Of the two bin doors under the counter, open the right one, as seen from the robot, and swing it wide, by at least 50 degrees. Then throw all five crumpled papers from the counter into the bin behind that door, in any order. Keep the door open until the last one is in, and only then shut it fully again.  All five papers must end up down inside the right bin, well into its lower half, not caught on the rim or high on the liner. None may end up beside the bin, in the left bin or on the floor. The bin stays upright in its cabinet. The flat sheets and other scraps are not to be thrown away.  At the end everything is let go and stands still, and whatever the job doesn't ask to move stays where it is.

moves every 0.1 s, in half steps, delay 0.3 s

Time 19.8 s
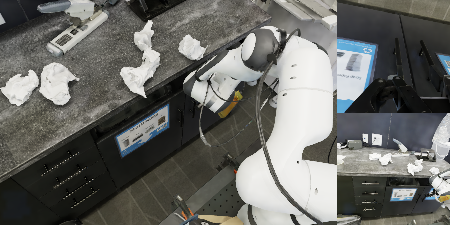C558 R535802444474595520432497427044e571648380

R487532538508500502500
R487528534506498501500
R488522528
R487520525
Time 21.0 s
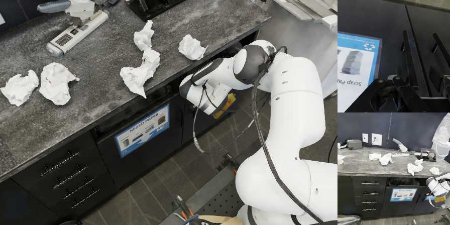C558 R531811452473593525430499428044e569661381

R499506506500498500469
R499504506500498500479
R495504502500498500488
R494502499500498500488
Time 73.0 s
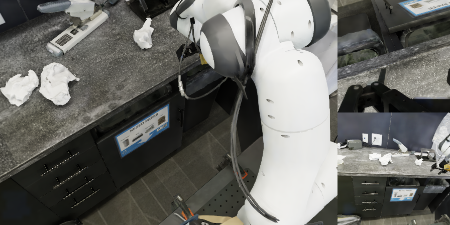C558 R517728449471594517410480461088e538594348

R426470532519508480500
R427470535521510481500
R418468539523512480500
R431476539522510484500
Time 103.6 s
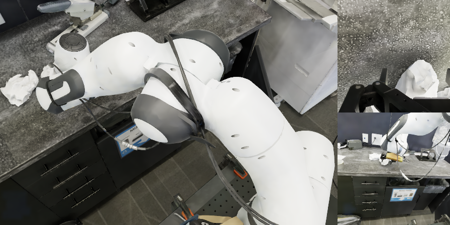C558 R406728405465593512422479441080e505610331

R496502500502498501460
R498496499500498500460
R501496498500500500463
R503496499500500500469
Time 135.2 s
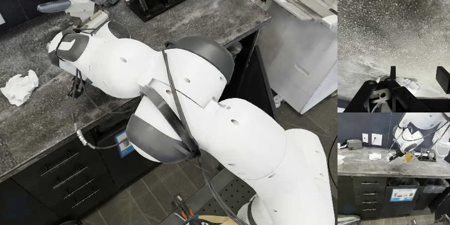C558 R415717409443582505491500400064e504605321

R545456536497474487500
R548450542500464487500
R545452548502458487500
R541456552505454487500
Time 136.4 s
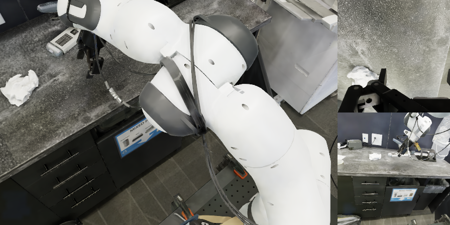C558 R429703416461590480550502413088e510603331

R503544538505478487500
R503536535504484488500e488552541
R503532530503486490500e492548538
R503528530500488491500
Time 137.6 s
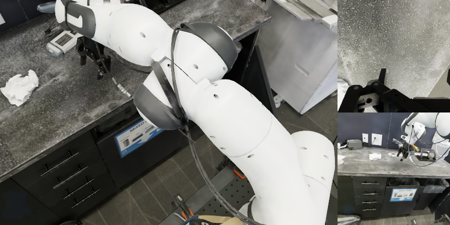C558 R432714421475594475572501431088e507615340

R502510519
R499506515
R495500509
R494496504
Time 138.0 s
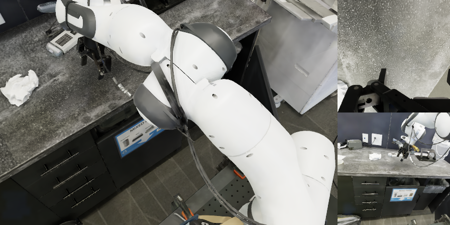C558 R432715422476594475572500431088e506616341

R496494500
R500494500
R503496499
R505500498
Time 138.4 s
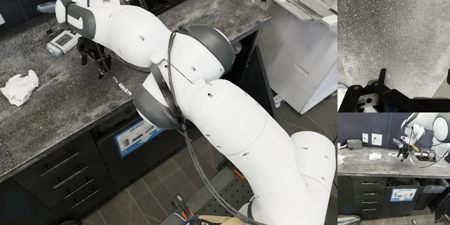C558 R431716424477594475572499430088e506618342

R504500497
R502500496
R502500496
R502500496
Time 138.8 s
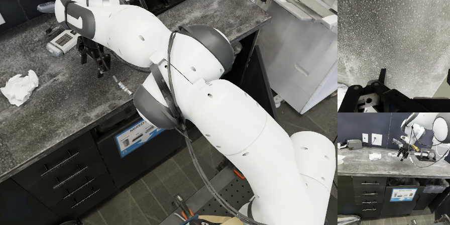C558 R432715424477594475572499430088e506618342

R502500496
R502502496
R502502496
hold
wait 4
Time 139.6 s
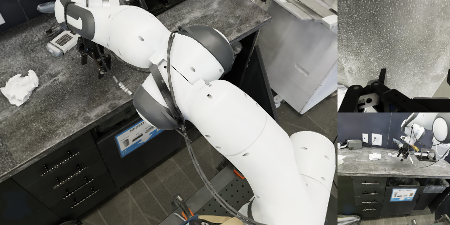C558 R432716424478594475572498430088e506618342

R485494499500504504500
R472490497499510506500
R459488497498516508500
R449484499498518513500
R430480501498526517500
R414476501496532521500
R402472500496538525500
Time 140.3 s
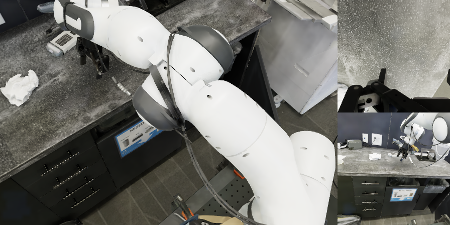C558 R430715423476594475569498428088e505618341

R391468499495542527500
R413474499495534522500
R414472497495536522500
R411468498496540525500
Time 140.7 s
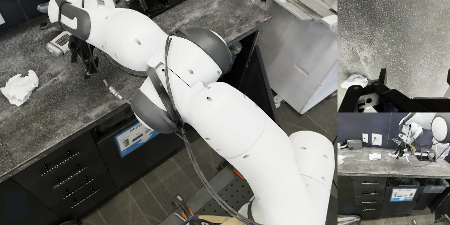C558 R418712422464591479556503417088e504618340

R405464497495544529474
R406464491494546530474
R412468487492548529477
R419472488492548529487
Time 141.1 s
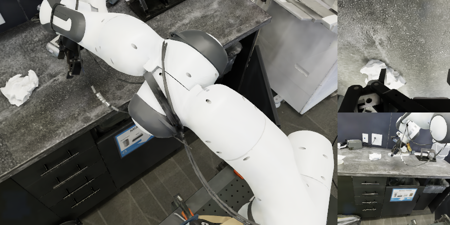C558 R405708422451586485540507408086e503618337

R424480486492550529500e497488480
R427488485490550529500e493496483
R428496484490550529500
R431500485490548529500
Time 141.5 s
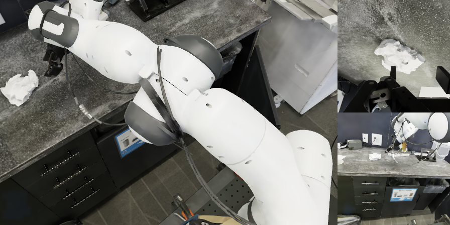C558 R392705420438578496517508402062e501618334

R452502494494536521500
R457508496494532517500
R461512503495530515500
R459512506496530516500
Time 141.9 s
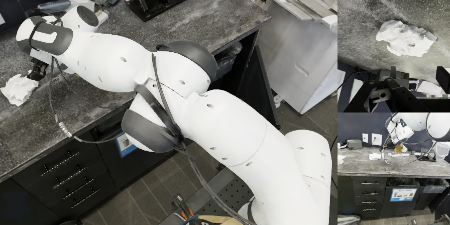C558 R381704416428569507494505400062e499618331

R462510508498524513500
R464512509499522511500
R467510512499520511500
R467510512499520511500
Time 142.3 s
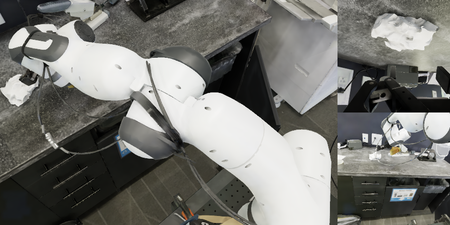C558 R377705414426565514482501402062e497620329

R469510513499518511500
R469510513501518512500
R470510512501518512500
R474508512500514509500
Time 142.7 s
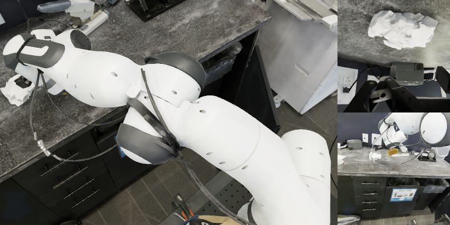C558 R374706413425563519475500403062e495623328

R480506512502510505500
R486504515502508505500
R489502517502508505500
R490504515502506505500
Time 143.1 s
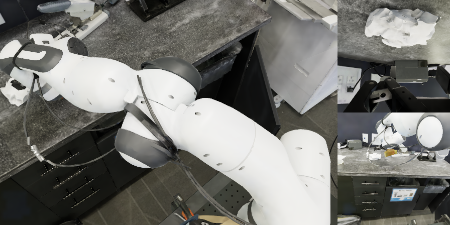C558 R371707413424561522471499404062e494625327

R491504513503506504500
R492506512
R495504511
R496502507
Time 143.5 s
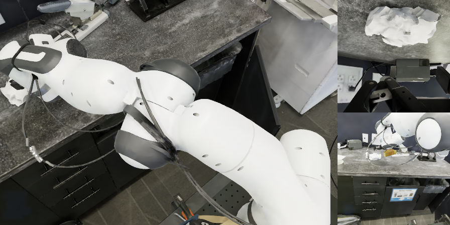C558 R371706414424560524469499405062e494626327

R499498506
R500496504
R502496501
hold
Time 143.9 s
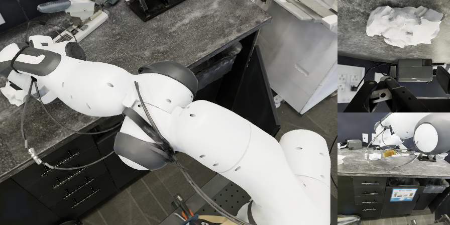C558 R370708414424560526467499406062e493628327

R501500494
R501500494
R502500496
hold
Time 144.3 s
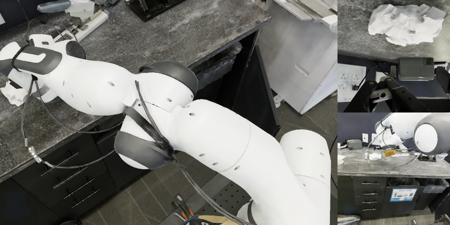C558 R370707415424559526467499406062e493629328

hold
hold
hold
hold
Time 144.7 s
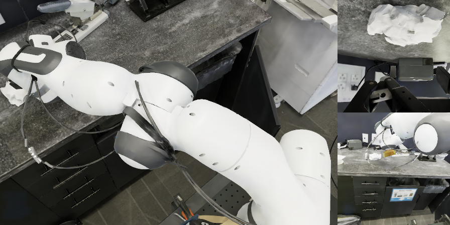C558 R370707415424559526468499405062e493629328

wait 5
R491512500497492496500
R481524502497486492500
R463544506496474487500
R448564514495468484500
R444576519495470484500
R445584519496476487500
R453586514497484492500
R456582507500490496500
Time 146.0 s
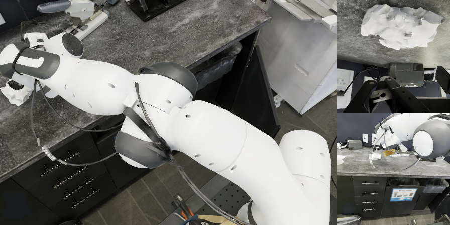C558 R366711415425565513482499402062e493635331

R464560500
R471538495
R496520491
R518510491
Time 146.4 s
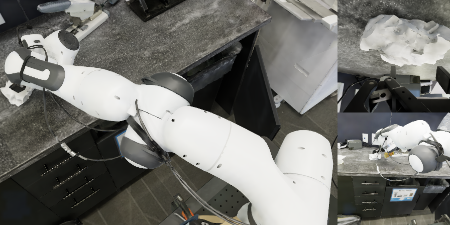C558 R363720417427567509487499401062e493648336

R546506489497498496500
R568504485496500494500
R587500479496500489500
R601500473496500485500
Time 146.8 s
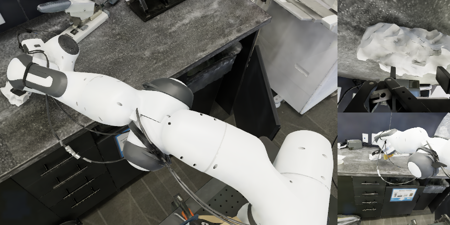C558 R363725418427567508488500401062e493651337

R590502467496500487500
R597502464496502487500
R601504464496502487500
R590504467496502487500
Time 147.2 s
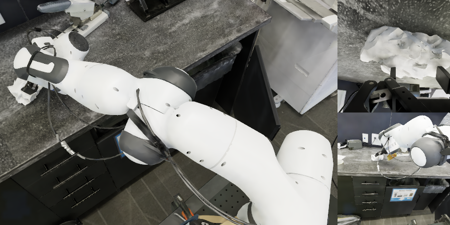C558 R374724418429570508489500401062e494639335

R594500469496502487500
R598498471498500486500e532412485
R587498474499500488500e530424488
R591496474498500486500
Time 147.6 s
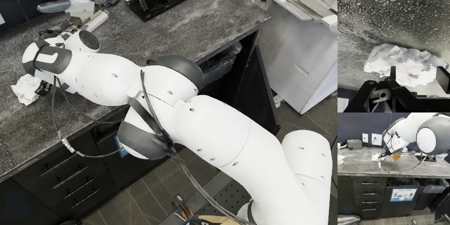C558 R386725416434574507488499401062e496627333

R598496475498500486500
R586496481498500486500
R590496481500500487500
R597496482500498487500
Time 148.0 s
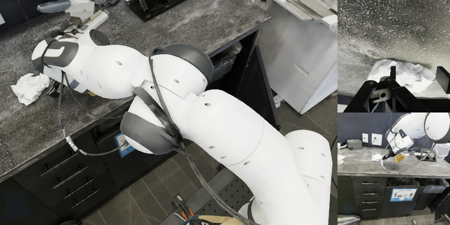C558 R398725413438578507488498401062e499618331

R579496486500498487500
R573496488500500491500
R568494490501500494500
R551494492
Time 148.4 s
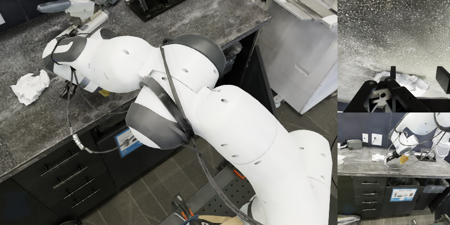C558 R410725411441581506488498401062e503611330

R535494497
R514472503
R502452505
R494434508
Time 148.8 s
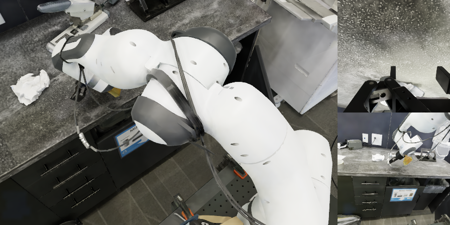C558 R417725409443582505489498401062e506606329

R493426505
R502436505500496496526
R512452504499490493526
R523466507498484490523
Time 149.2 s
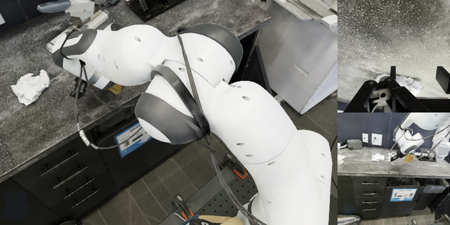C558 R416718410442581506489500401062e508603328

R529472510496482489514
R537466516498472486500
R542456523499462484500
R541452530502454483500
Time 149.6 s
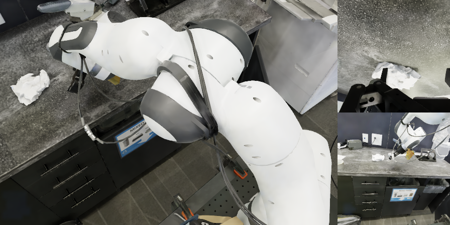C558 R417711412444583503496502400088e511600327

R540452536504450484500
R537470539504448484500e511516544
R530488538505448482500e502528550
R524512537505446482500
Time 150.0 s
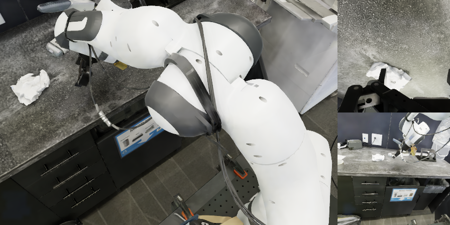C558 R424705414450586493517502402088e514598329

R517532538505446482500
R512552538505450482500
R508560538505456482500
R504558536504462484500
